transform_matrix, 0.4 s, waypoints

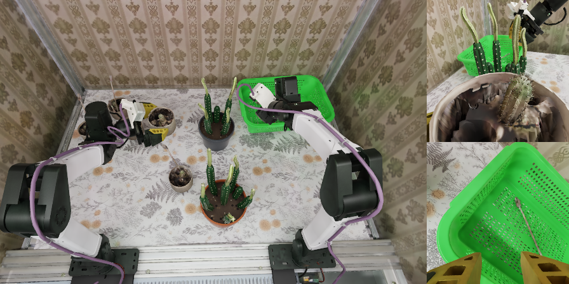R 473 -227 174, 68 14 -72, 59 -69 42, 30. L 385 134 223, 37 -93 -10, -93 -37 -1, 84. Camera -91 -12 840, 54 -3 -84, -3 -100 2
right matrix: 0.438 0.585 0.682 0.473 0.708 -0.692 0.139 -0.227 0.554 0.422 -0.718 0.174; gripper: 0.030
left matrix: 0.024 -0.931 0.365 0.385 -0.097 -0.366 -0.926 0.134 0.995 -0.013 -0.099 0.223; gripper: 0.084

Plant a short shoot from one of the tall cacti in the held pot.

right matrix: 0.416 0.526 0.742 0.379 0.344 -0.846 0.407 -0.153 0.842 0.086 -0.532 0.222; gripper: 0.036
left matrix: 0.025 -0.930 0.366 0.385 -0.096 -0.367 -0.925 0.134 0.995 -0.012 -0.099 0.223; gripper: 0.073
